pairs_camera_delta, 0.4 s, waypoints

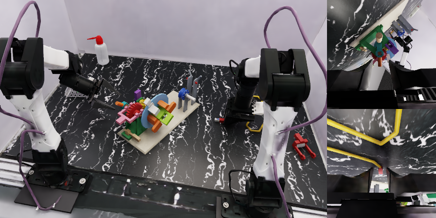R 255 41 970, 0 73 69, -22 67 -71, 43. L -180 -33 895, 83 38 41, 43 -90 -4, 52. Camera 716, 0 -72 -69

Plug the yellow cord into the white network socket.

R: position x=-4 y=+1 z=+0 rotation rx=-0.2 ry=-0.6 rz=-0.7 grip=+1 | L: position x=+0 y=+0 z=+0 rotation rx=+0.0 ry=-0.1 rz=+0.1 grip=-1
